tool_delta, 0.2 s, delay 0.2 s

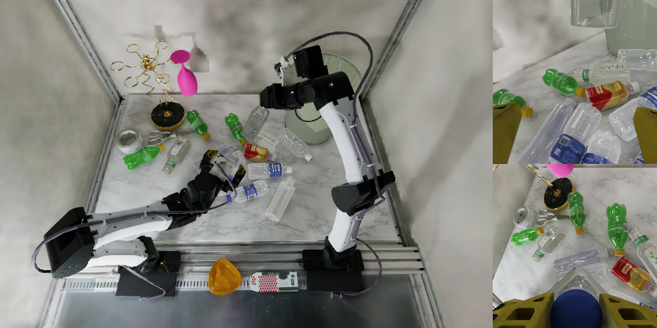R 66 602 559, -60 68 42, 80 46 38, 29. L -52 738 437, 38 21 90, 86 27 -42, 82. Camera 965, 1 87 50, 100 -1 0

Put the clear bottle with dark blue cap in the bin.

R537526454493517491493 L466482501497480499501
